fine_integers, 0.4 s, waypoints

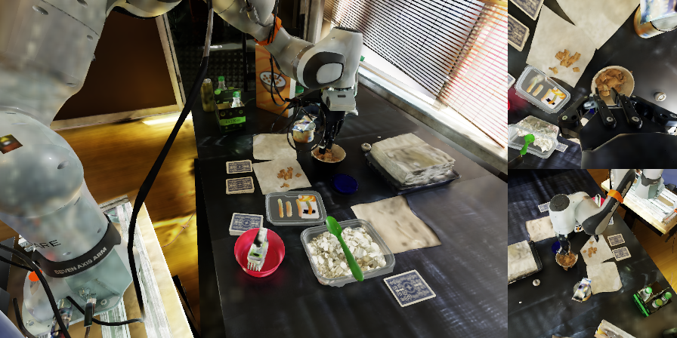R 685 26 95, -1 -1 -100, 98 22 -2, 32. Camera 143 -413 572, 40 65 -65, 84 -54 -2
68503,2586,9488,-19654,-24466,265,3231

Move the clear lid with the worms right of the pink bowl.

55243,-614,10015,-10938,-29429,169,3175
